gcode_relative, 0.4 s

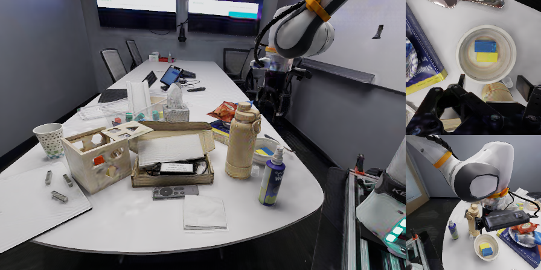R 386 -159 181, 0 -1 -100, -83 55 0, 77. Camera 195 554 443, 50 -74 -45, -82 -57 5

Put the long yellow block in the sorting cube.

G91 G1 X-5.2 Y1.7 Z-37.2 A0.2 B0.5 C0.1 S77.1
